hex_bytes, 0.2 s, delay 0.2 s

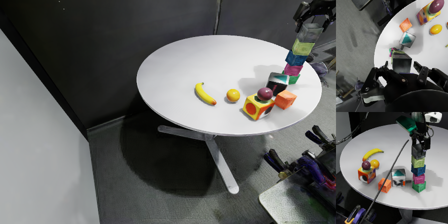R 546 286 686, 0 100 0, -99 0 15, 88. Camera 533, -6 71 70, 100 8 0

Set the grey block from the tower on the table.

8058007FD80080080074A
